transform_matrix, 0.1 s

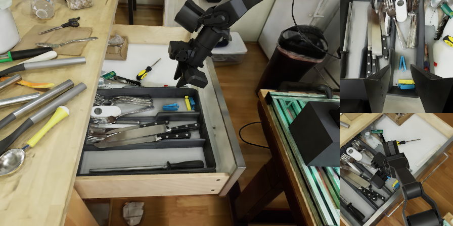R 440 -167 -34, 43 8 -90, 17 -98 -1, 35. Camera 495 364 408, -5 -66 -75, -100 0 7
matrix: 0.885 0.173 0.433 0.440 0.152 -0.985 0.082 -0.167 0.441 -0.007 -0.897 -0.034; gripper: 0.035

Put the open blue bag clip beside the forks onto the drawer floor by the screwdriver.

matrix: 0.901 0.198 0.387 0.447 0.178 -0.980 0.087 -0.179 0.397 -0.010 -0.918 -0.083; gripper: 0.036
